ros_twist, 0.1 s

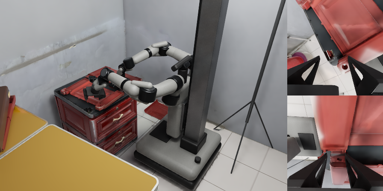R 373 125 525, 2 -2 -100, 100 4 2, 49. L 403 368 577, 45 -9 -89, -52 -84 -18, 81. Camera -600 1236 1483, 48 -67 -56, -82 -58 0

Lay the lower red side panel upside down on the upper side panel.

right_twist: {linear: {x: -0.009, y: -0.095, z: 0.128}, angular: {x: -0.01, y: 0.04, z: -0.04}}
right_gripper: {position: 0.050}
left_twist: {linear: {x: -0.038, y: -0.089, z: -0.003}, angular: {x: 0.31, y: 0.33, z: -1.05}}
left_gripper: {position: 0.082}
